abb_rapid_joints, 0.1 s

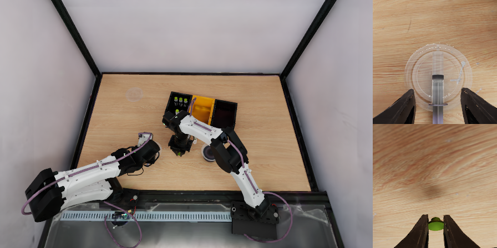R joints 53 133 106 -71 -14 61, 223 49 31, -27 5 -96, -17 -99 -1, 15. L joints -46 57 26 -31 -26 -40, 207 192 77, 61 0 -79, -1 -100 0, 41. Camera -133 -22 968, 49 5 -87, 11 -99 0
T_ROB_R: MoveAbsJ [52.5,132.8,106.2,-70.7,-14.1,61.0], vmax, fine, tool0;
T_ROB_R: g_MoveTo 14.7;
T_ROB_L: MoveAbsJ [-45.8,57.2,26.0,-31.0,-25.8,-40.1], vmax, fine, tool0;
T_ROB_L: g_MoveTo 41.4;

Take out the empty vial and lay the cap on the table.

T_ROB_R: MoveAbsJ [52.8,133.4,105.4,-69.4,-13.3,60.2], vmax, fine, tool0;
T_ROB_R: g_MoveTo 0.0;
T_ROB_L: MoveAbsJ [-45.8,57.1,26.1,-30.9,-25.9,-40.3], vmax, fine, tool0;
T_ROB_L: g_MoveTo 42.3;
